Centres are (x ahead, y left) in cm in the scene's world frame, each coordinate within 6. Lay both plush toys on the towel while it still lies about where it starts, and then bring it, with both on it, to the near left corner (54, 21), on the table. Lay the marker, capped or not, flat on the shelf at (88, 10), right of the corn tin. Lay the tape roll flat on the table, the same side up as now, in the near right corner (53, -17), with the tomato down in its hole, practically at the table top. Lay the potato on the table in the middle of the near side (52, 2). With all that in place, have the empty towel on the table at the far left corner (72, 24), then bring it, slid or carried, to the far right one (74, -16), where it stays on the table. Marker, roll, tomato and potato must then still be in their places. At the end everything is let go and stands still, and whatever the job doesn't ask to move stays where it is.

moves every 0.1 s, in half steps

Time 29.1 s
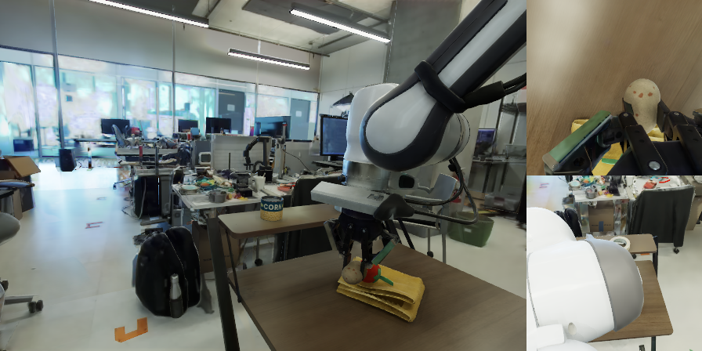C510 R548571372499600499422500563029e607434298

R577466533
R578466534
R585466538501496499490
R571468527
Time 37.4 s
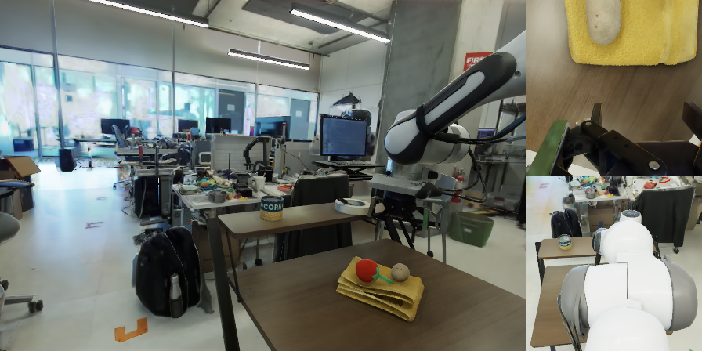C510 R594575423499600499422500562087e624456320

R503498494
R503498494
R503498494
R503498494
R503498494
R503498497
R503496497
R501496499
R501496499
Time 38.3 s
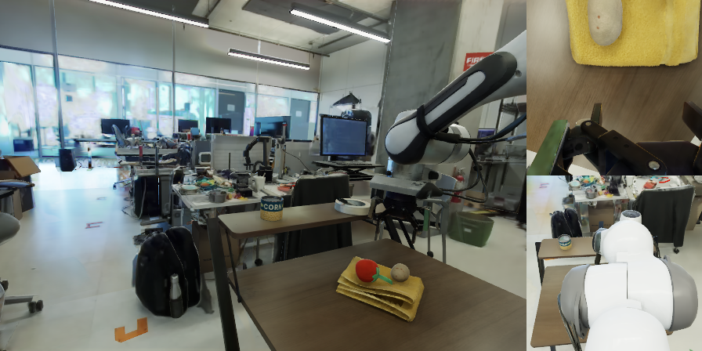C510 R594575423499600499422500562087e624456320

hold
R500510500
R500522500
R499552501
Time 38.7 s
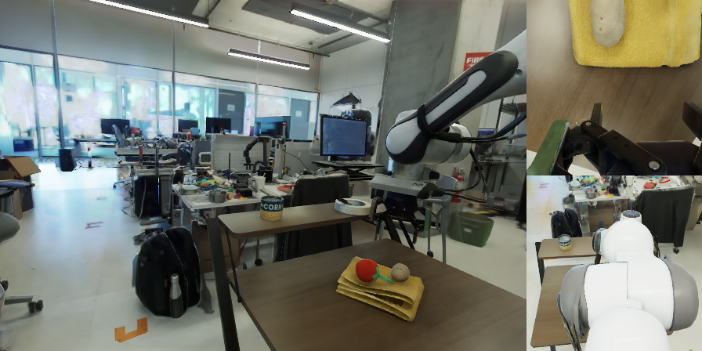C510 R595575422500600498422501562087e624456320

R499580504
R496574510
R493586516
R490592521
